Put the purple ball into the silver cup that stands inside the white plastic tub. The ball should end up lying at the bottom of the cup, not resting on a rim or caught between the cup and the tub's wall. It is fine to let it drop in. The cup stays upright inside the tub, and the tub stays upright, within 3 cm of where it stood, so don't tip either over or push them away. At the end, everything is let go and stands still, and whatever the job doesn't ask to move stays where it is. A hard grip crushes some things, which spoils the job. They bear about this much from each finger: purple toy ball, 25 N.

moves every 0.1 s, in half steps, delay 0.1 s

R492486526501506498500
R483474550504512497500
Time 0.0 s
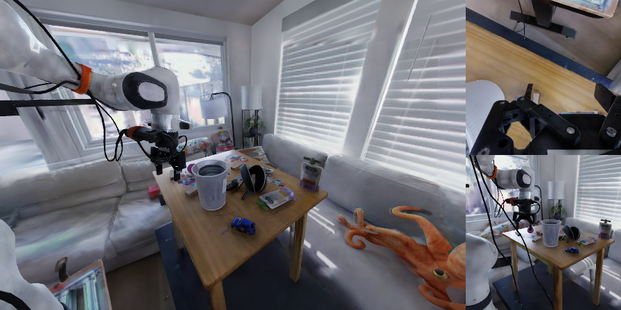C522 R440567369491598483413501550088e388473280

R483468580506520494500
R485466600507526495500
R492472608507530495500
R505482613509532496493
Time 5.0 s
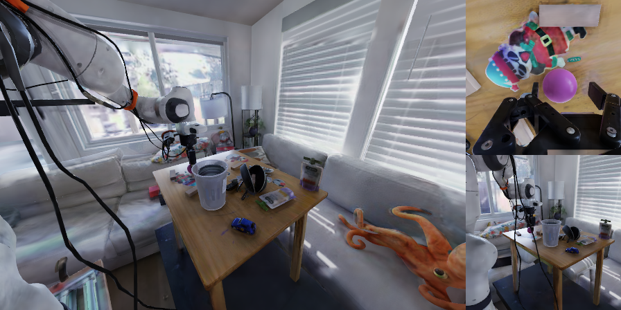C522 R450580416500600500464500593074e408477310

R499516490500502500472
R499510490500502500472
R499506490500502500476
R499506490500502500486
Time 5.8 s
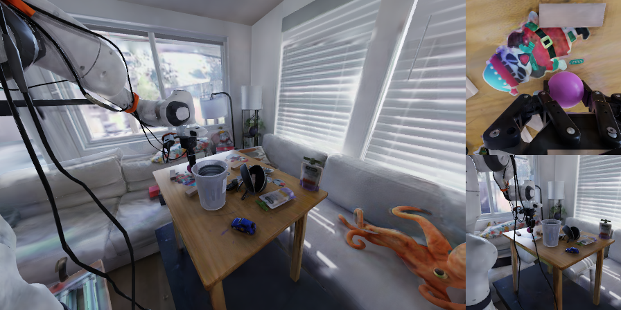C522 R450582416500600499465500594047e408477310

R498496495
R497494496
R497494498
R497494498
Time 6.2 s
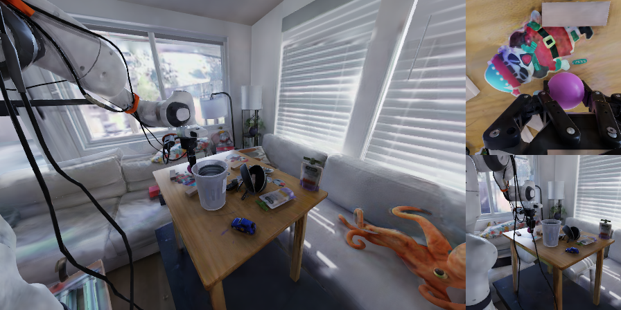C522 R450583415500600499465501594047e408477310

R496496500
hold
hold
hold
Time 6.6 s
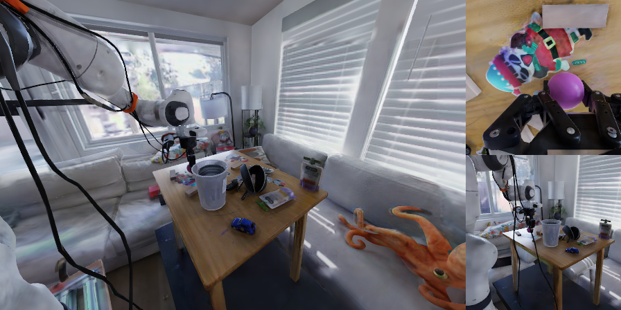C522 R450582415500600500465500594047e408477309

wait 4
R500474500
R501448498
R507404488
R511368476
R522352453
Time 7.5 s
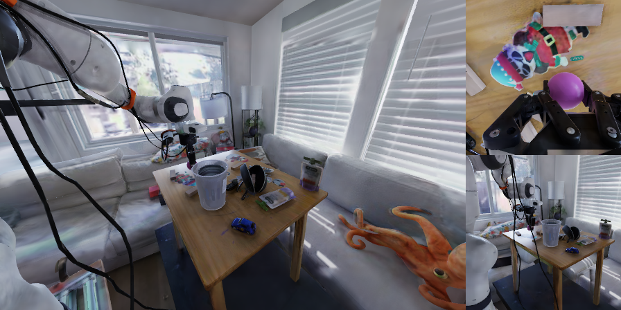C522 R451576415501600500466500594047e406476307

R529350436
R542368413
R552386399498496503500
R552416399497496505500
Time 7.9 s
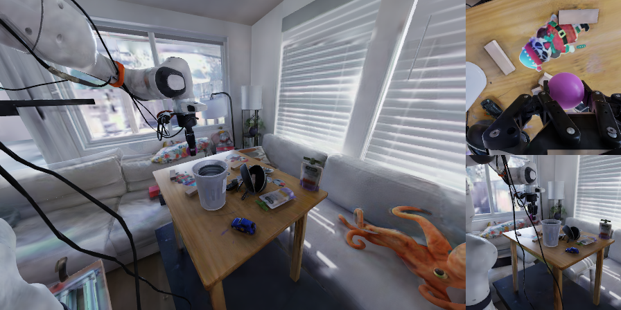C522 R456555406502600501467500594047e401474299

R548440403497494505500
R541456411497494505500
R525476436497494505500
R524482433497496505500
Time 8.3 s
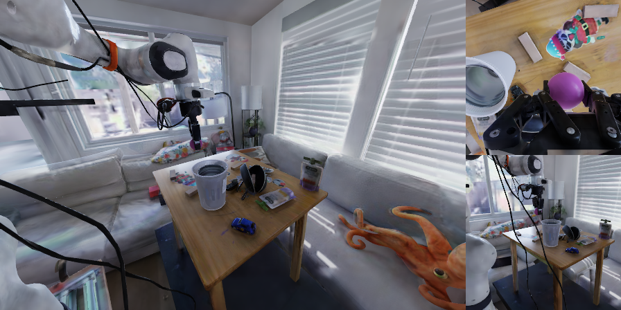C522 R465545393502600501467500594047e397473291

R527484428497496505500
R534482416497496505500
R528484431498494503500
R528488426498494503500
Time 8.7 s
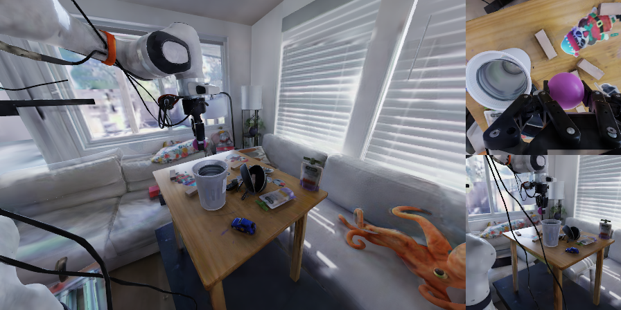C522 R470542384502600501467500594047e395473288

R530492423498494503500
R536494412496496503500
R527496428496496503500
R525506431496496503500
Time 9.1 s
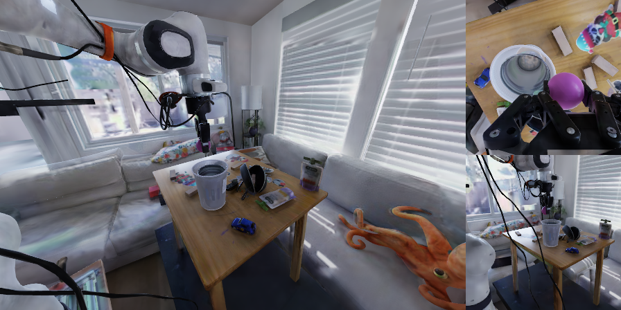C522 R475541374501600502467499594047e393473284

R520516440496494503500
R521522443495494502500
R522522448496494500500
R519516462497496498500
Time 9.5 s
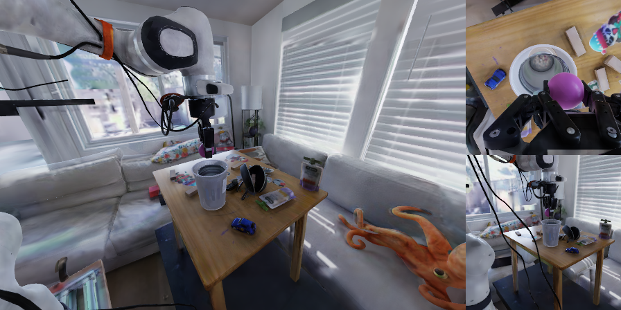C522 R478543366499600501467498594047e392473282

R516518475497496496500
R514518483497496496500
R513520485497494496500
R515520486497494496500
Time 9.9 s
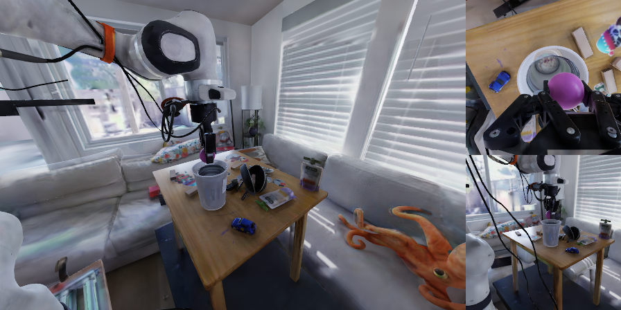C522 R479546363498600501467498594047e392473281

R515520486497494496500
R517518486498496495500
R517518486498496495500
R514512487498496495500
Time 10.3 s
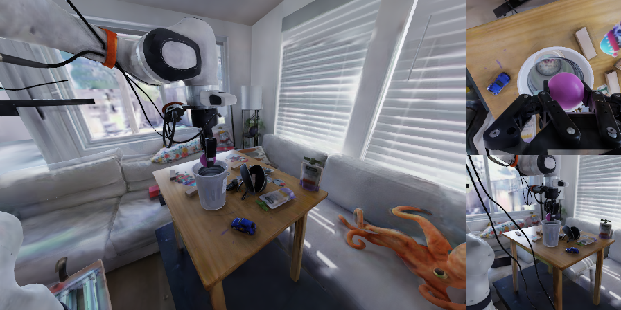C522 R479549362498600501467498594047e392473281

R514506487497496496500
R513500489497494496500
R513498489497494496500
R512498491497494496500
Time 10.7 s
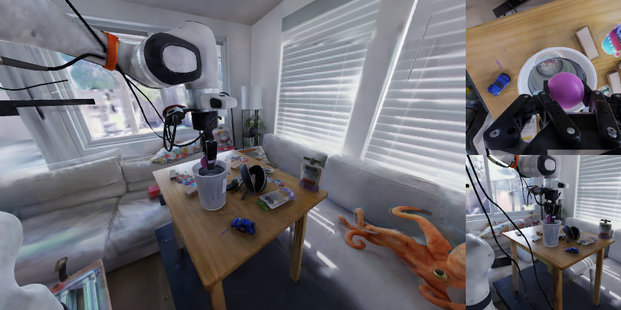C522 R480550362498600501467498594047e392473281

R512498491497496496500
R512498491497496496500
R510498494497498496500
R505498498
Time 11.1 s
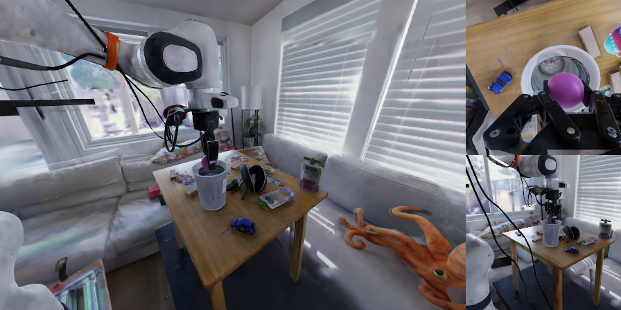C522 R481550361499600501466498594047e391473281

hold
hold
hold
hold
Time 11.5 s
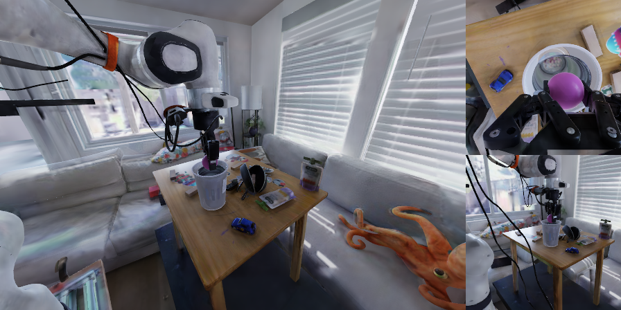C522 R481550361500600500465500594047e391473281

hold
hold
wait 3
R500498500500500500514
R500496500500500500514
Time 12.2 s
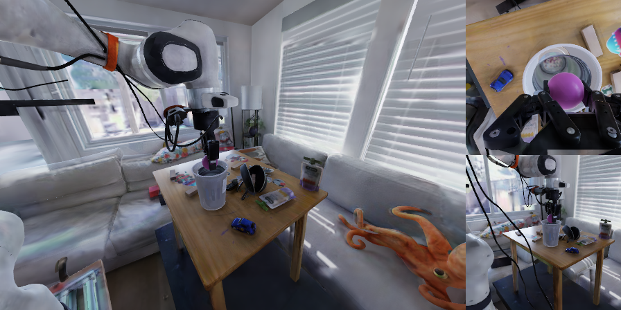C522 R481550361500600500465500594048e391473281

R500490500500500500511
R500486500
R500462500
R500440500
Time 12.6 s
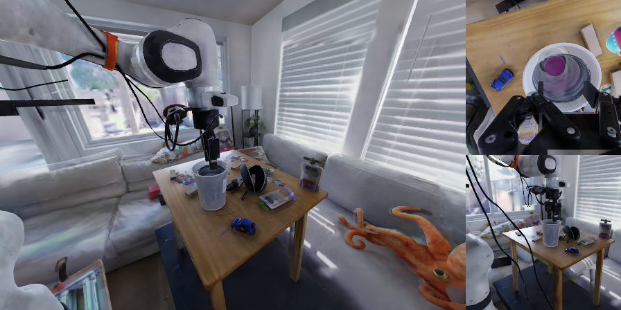C522 R481549361500600501465499594061e391473281

R497414498497500501514
R493396496496500503514
R491406495496500503525
R491422495495500504515
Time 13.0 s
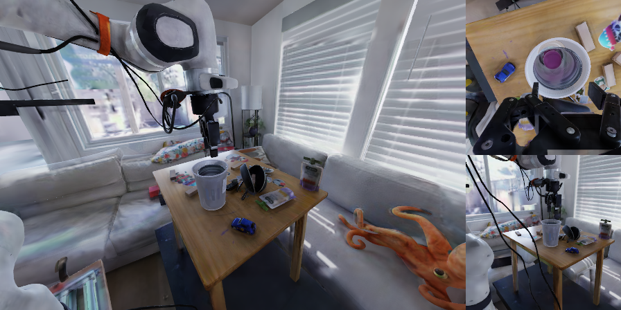C522 R482537361502600502465499594074e390473280

R494454494495500504513
R494480494494500506505
R495496497494500506500
R495502497494500506500
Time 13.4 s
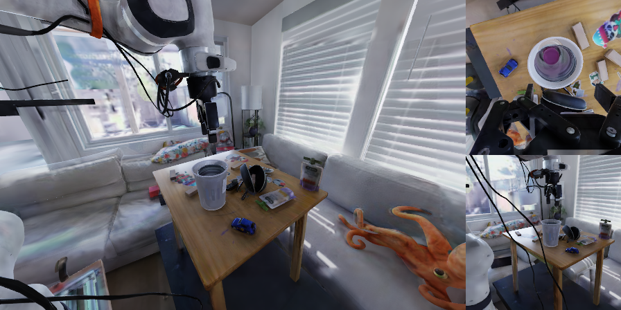C522 R482529361503600503465499594088e390473280

R495502497494500506500
R497502498494500506500
R498502499495500504500
hold
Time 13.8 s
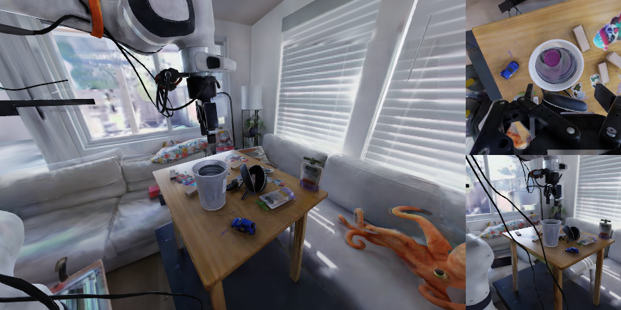C522 R481530361501600501465499594088e391473281

hold
hold
hold
hold
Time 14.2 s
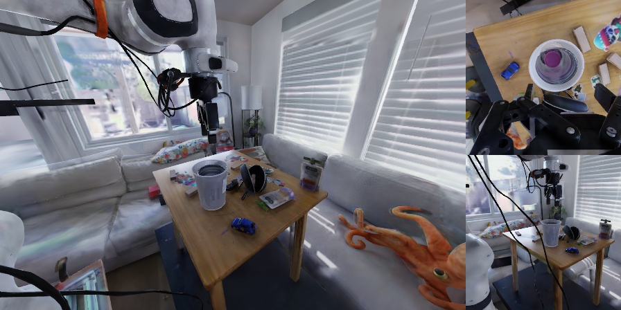C522 R481530361500600500465500594088e392473282

hold
hold
hold
hold
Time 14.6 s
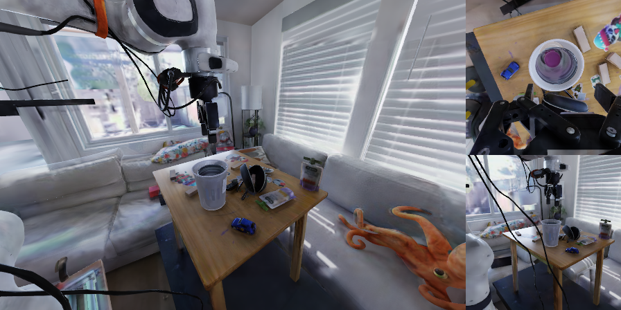C522 R481530361500600500465500594088e392473282

hold
hold
hold
hold
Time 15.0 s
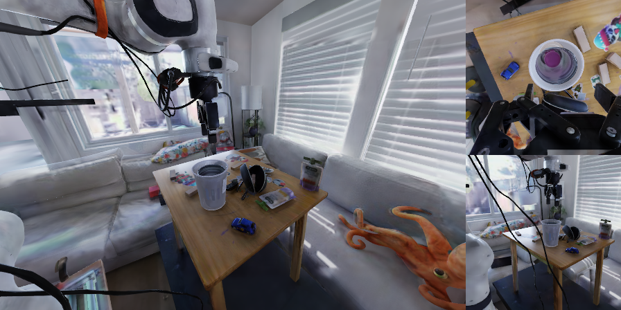C522 R481530361500600500465500594088e392473282

hold
hold
hold
hold
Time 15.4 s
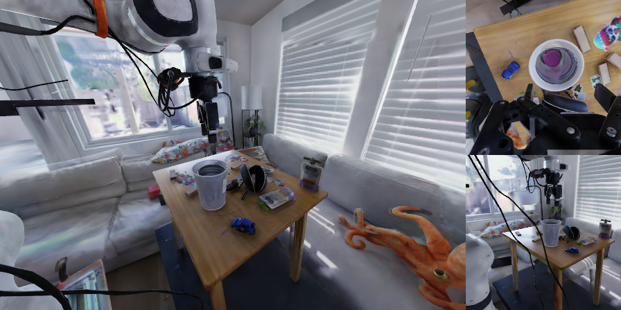C522 R481530361500600500465500594088e392473282

done
